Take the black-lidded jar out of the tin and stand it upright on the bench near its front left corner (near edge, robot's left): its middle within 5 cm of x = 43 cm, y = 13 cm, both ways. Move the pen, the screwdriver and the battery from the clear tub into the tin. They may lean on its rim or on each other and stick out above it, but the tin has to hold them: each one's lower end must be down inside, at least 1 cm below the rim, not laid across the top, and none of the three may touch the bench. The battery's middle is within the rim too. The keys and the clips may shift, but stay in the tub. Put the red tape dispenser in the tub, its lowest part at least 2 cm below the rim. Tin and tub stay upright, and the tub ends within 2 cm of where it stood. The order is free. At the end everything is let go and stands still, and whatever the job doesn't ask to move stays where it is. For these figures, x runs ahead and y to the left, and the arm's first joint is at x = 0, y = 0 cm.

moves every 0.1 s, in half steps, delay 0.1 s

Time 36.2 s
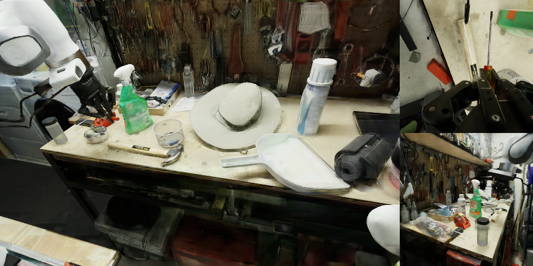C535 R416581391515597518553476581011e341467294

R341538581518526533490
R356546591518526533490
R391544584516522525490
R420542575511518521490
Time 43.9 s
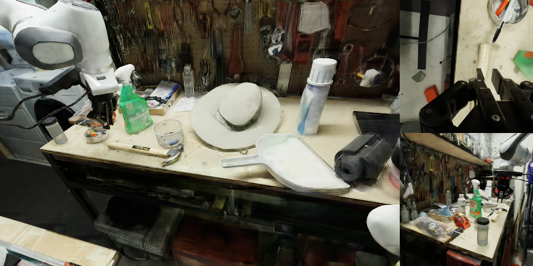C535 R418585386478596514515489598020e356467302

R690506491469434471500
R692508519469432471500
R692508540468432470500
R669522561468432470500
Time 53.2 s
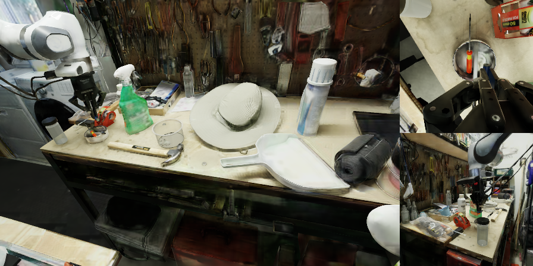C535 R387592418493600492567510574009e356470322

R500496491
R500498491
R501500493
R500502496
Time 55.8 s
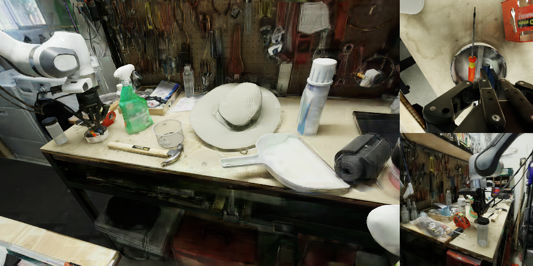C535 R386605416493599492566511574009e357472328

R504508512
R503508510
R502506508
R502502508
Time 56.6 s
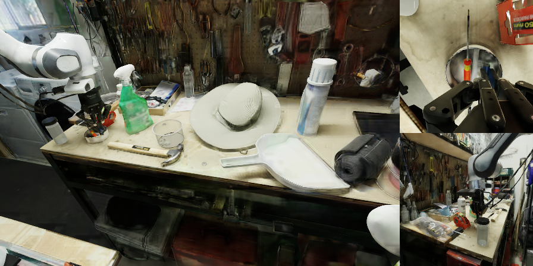C535 R387606418493599492566510575009e357473330

R498498496
R498498496
R498498496
R498498496
R498498496
R498498496
R498498496
R498498496
R498498496
R498498496
R498498496
hold
R499498498500502500514
R499498498500502500508
R499498498500502500508
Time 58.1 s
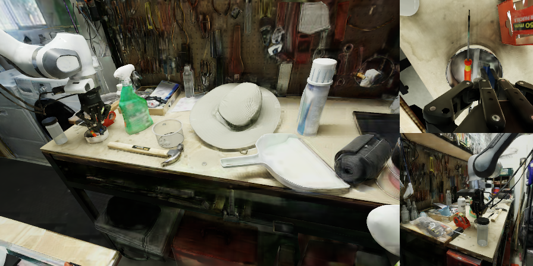C535 R386606418493599492566511575013e357473330

R501496497
R501478497
R499458498
R497434504504484498500
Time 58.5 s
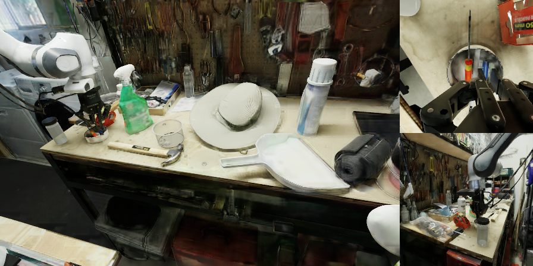C535 R386606417493599492566511574017e357473329

R496416509509466495500
R495414512511446492500
R495420512514434488500
R498438508511440487500
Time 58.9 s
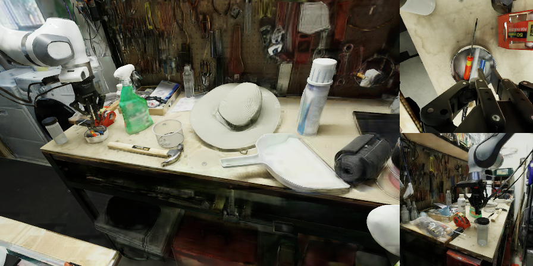C535 R384595419494600495553507584017e356470323

R499456503509450488500
R503480494504468491500
R507494492501482493500
R509504491501490493500
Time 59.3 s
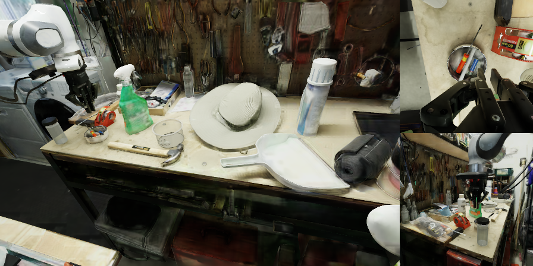C535 R383587421497600500534501594017e354469318

R510506493499494494500
R510506493499494494500
R510506493499494494500
R507504496500496496500
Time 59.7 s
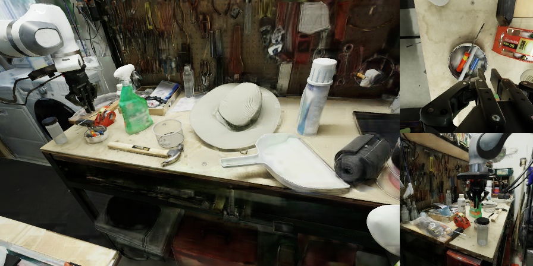C535 R383587421498600499532501595017e354469317

R505502497
hold
hold
hold
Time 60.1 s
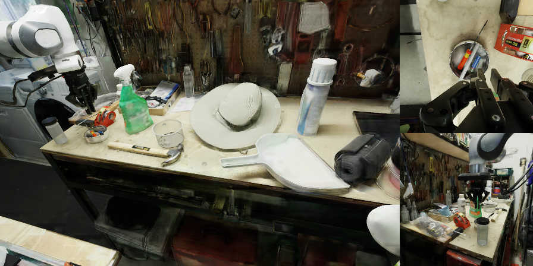C535 R384587420499600499530502595017e354469317

hold
hold
hold
hold
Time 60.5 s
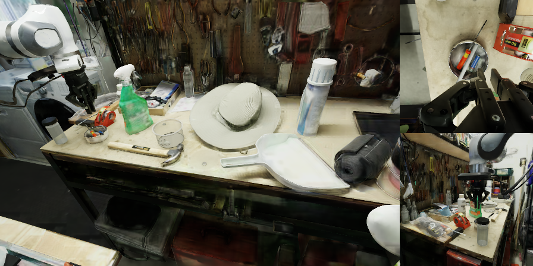C535 R384587420500600499530501595017e354469317

hold
hold
hold
R498500508500488500540
R495500516500476500540
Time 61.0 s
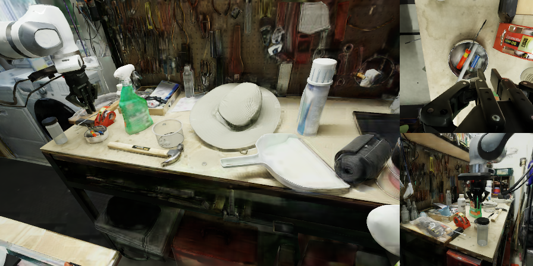C535 R384587420500600500530501595018e354469317

R492502532500452500540
R490502544500434500540
R488502559500420500540
R488506570498414501540
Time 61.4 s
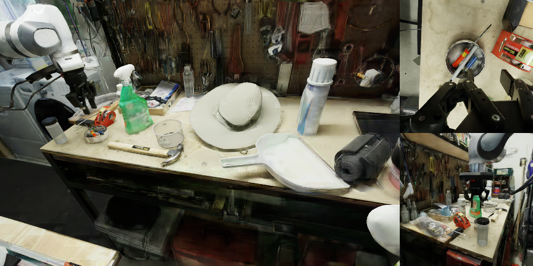C535 R383587422500600501506499600049e354469318

R488512575498410501534
R490518578496408502525
R492522577496406502517
R493526576496406502508
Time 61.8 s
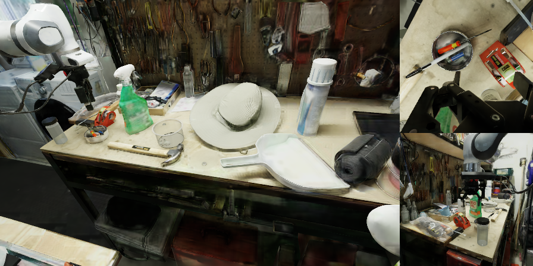C535 R381587430501600501461499592083e354470323

R494530574496410502500
R497534570497412504500
R497532563497428504500
R500530555497444504500
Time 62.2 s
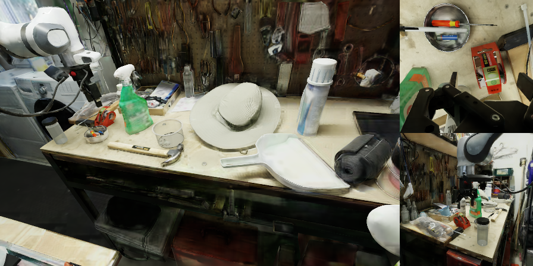C535 R381589437502600501423501564088e355473330

R499522541497466504500
R497516533498482505500
R497512524498492505500
R495508521
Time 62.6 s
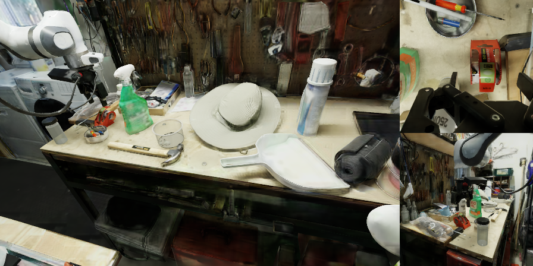C535 R382591440502600500413502548088e356474334

R494508519
R493508517
R494510514
R498508508
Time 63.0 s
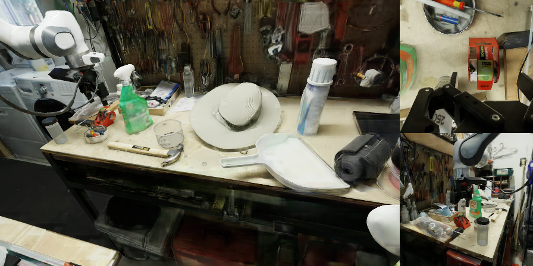C535 R381592442501600501412500548088e356475335

R497504504
hold
R498496496
R500496496
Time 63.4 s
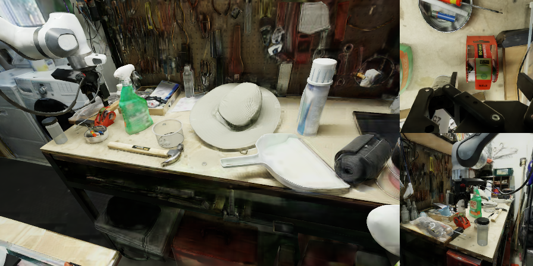C535 R381593443500600500412500548088e356476337

R500496496
R500498496
R500498496
R500498496
R500498496
R500498496
R500498496
R500498496
R500498496
R500498496
R500498496
R500498496
R500500496
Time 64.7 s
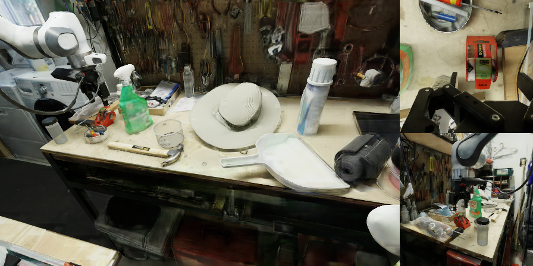C535 R381592443500600500412500548088e356476337

R500502496
hold
hold
hold
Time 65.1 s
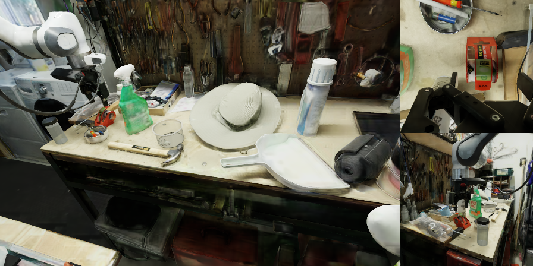C535 R381593442500600499412500548088e356476337

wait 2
R502514504
R502530504502502499500
R503544505
R503556510
R502562512
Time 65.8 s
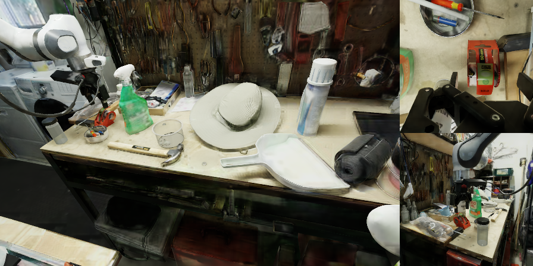C535 R381595441500600499412500548088e356476337

R501566515
R502566517
R502564517
R502548517
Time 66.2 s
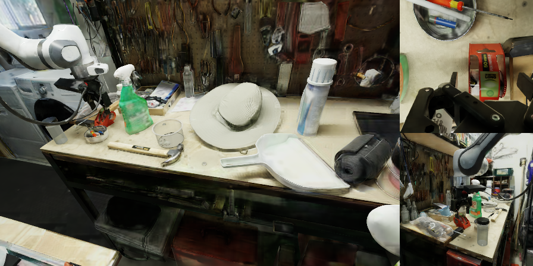C535 R381602441500600499412500548088e357478340

R502532517
R502520517
R502512517
R501510515
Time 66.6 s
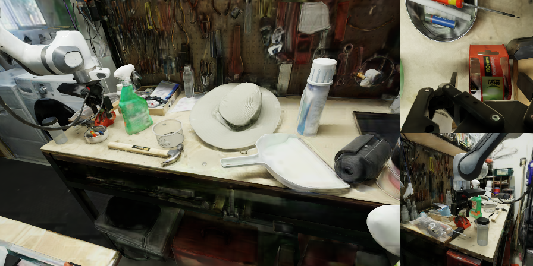C535 R381606441500600499412500548088e357479342

R500508513
R500506509
R500502509
R499500507
